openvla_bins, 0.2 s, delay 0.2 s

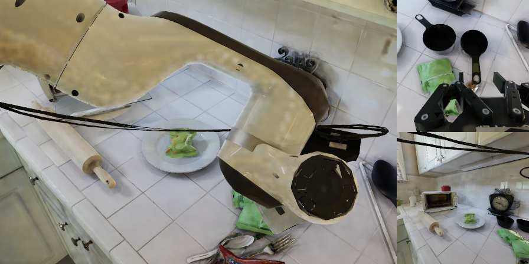R 216 118 693, 23 17 96, 94 20 -26, 60. Camera 659, 0 -74 -67

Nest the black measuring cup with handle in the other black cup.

128 128 128 128 129 128 175
